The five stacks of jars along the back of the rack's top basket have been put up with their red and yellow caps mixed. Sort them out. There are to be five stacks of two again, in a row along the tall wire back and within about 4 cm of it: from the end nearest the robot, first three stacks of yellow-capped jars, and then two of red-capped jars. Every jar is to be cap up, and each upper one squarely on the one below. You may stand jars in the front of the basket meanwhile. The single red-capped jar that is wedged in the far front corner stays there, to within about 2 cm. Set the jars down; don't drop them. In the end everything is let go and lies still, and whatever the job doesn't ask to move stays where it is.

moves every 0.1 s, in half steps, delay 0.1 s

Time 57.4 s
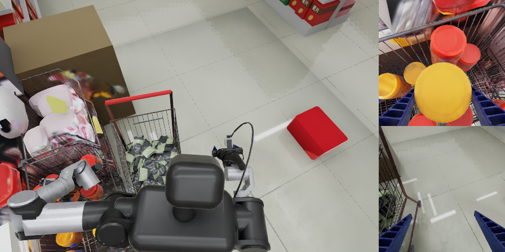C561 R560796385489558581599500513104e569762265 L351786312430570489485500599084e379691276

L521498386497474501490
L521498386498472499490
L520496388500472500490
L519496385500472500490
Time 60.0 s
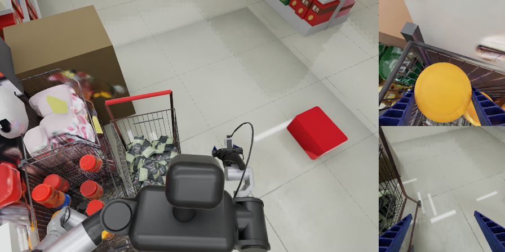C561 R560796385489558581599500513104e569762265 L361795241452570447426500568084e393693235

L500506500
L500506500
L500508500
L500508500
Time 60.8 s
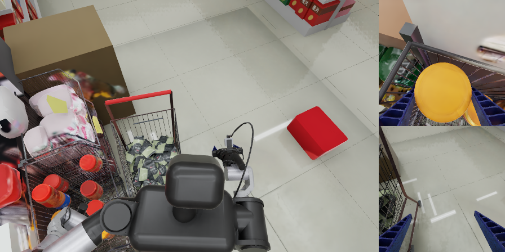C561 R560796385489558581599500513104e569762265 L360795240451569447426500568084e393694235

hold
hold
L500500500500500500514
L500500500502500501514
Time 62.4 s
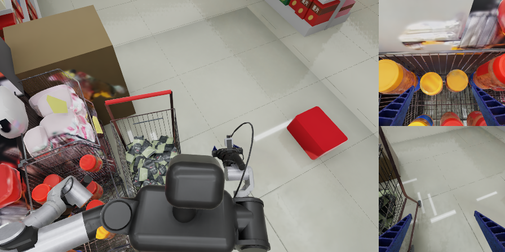C561 R560796385489558581599500513104e569762265 L350777286434570472462501592097e383684256

L438512611502536501500
L437518606500534500500
L440526593500528500500
L443532581500524500500
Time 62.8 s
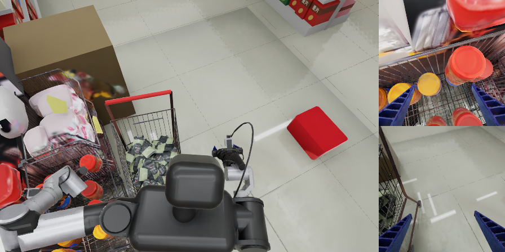C561 R560796385489558581599500513104e569762265 L338781308430571490486500599097e380683268

L455530555500518500500e496502550
L466522538499512502500e498502538
L483512517
L493500508
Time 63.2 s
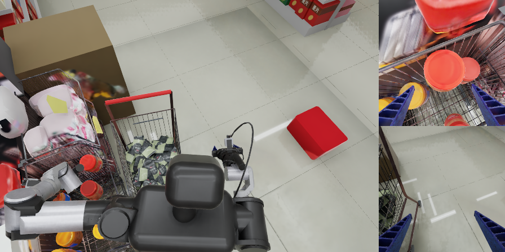C561 R560796385489558581599500513104e569762265 L332786317429571497495500600097e380683278

hold
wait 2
L484518498
L467534496
L457536494
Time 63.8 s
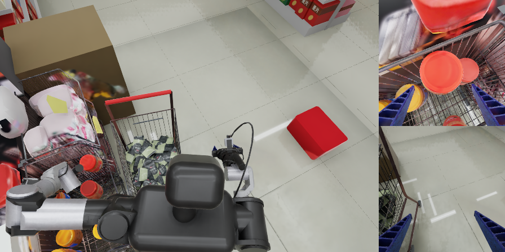C561 R560796385489558581599500513104e569762265 L328789316429571497495500600097e379685279

L461536500
L470532499
L476522501
L487512499503500499460
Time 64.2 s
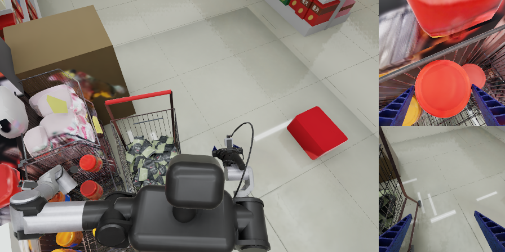C561 R560796385489558581599500513104e569762265 L322795316429570496495501600097e379692277

L497504501503500499460
L500500500500500500460
L500502500500500500460
L500500500500500500460
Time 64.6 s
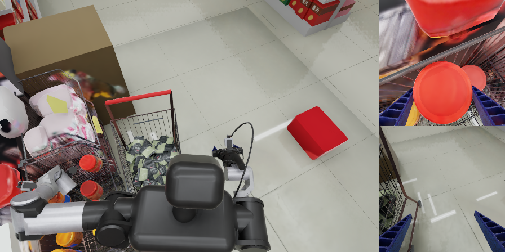C561 R560796385489558581599500513104e569762265 L321796316429571497496500600089e379694277

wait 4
L510498513
L518496526
L514494542500504500490
L503492546
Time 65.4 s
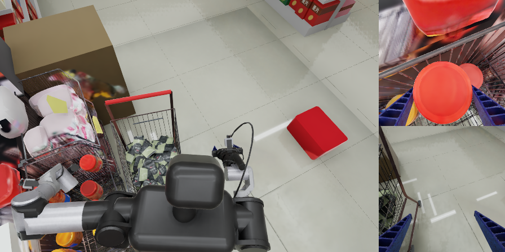C561 R560796385489558581599500513104e569762265 L324795320429571497497500600089e379696278

L489488551502502501490
L479486559502502501490
L465492563502504501490
L455500566
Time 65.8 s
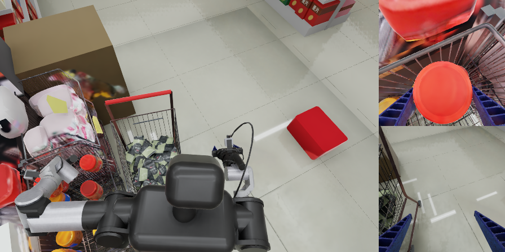C561 R560796385489558581599500513104e569762265 L320793332429571500500501600089e379701282

L460504547502502501490
L469506531
L480504512
L493500506
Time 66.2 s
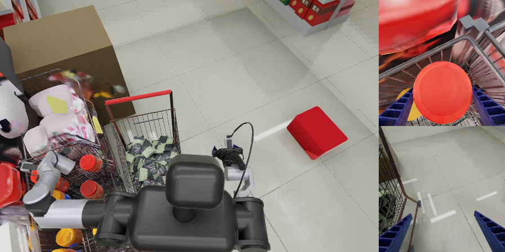C561 R560796385489558581599500513104e569762265 L314795338429571501501500600089e380708286

hold
hold
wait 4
L498504499
L497508497
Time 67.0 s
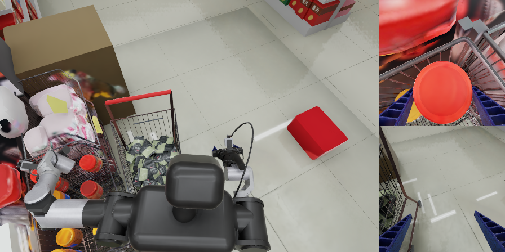C561 R560796385489558581599500513104e569762265 L313795339429570501501500600089e381709286

L497508497
L496508499
L496508500
L498508499
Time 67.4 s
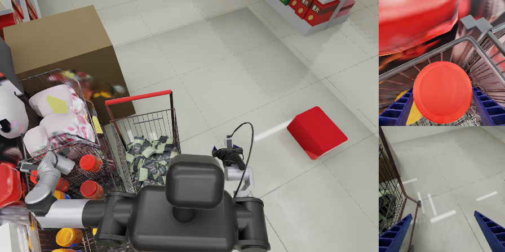C561 R560796385489558581599500513104e569762265 L313797338429571501501500600089e381710286

L500506500
L500506500
L499506502
L499506502
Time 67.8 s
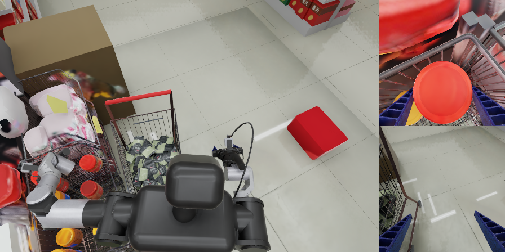C561 R560796385489558581599500513104e569762265 L312798338429571501501500600089e381711286

L501506503
L500506500
L500506500
L502508501
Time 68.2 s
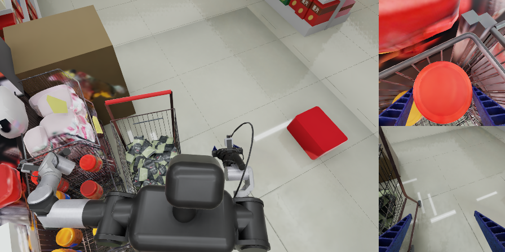C561 R560796385489558581599500513104e569762265 L312799338429570501501500600089e382712287

L500500500
L500500500
hold
hold
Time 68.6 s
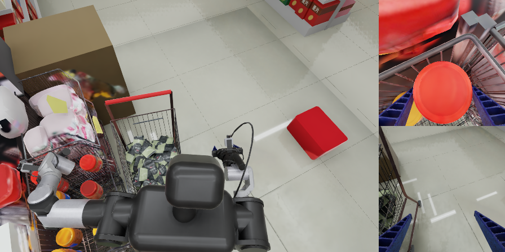C561 R560796385489558581599500513104e569762265 L312799338429570501501500600089e382712287

hold
L500502500500500500514
L502502501500500500509
L517494500500500500507
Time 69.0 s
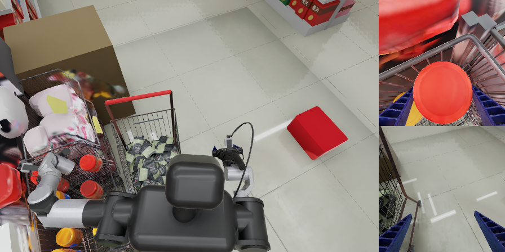C561 R560796385489558581599500513104e569762265 L312799338429570501501500600097e381711286

L532488500
L543492500500504500500
L552504499
L564522478500508500500
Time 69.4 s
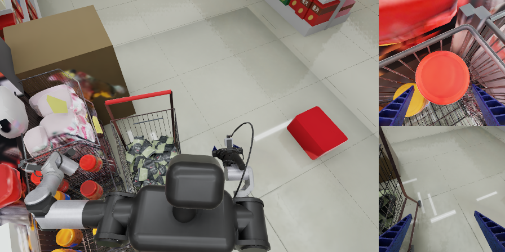C561 R560796385489558581599500513104e569762265 L320798338429571501501500600098e381709283

L571532461500514500500
L551550430496514499500
L528558417498514499500
L513560417498510499500
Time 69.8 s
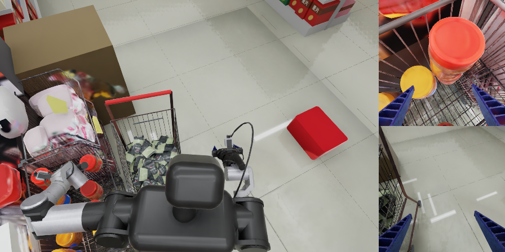C561 R560796385489558581599500513104e569762265 L329805329429570508510499600098e380708277

L512558425498508499500
L505540448500506500500e509522461
L503530458498504499500
L498512482
